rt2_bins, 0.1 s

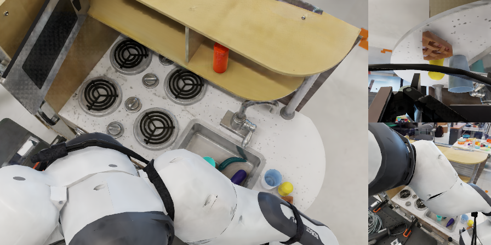R 531 -404 71, 65 25 -72, -38 93 -1, 87. Camera 287 -270 1078, 29 19 -94, 56 -83 0

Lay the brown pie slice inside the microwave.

0 128 126 126 128 128 128 6
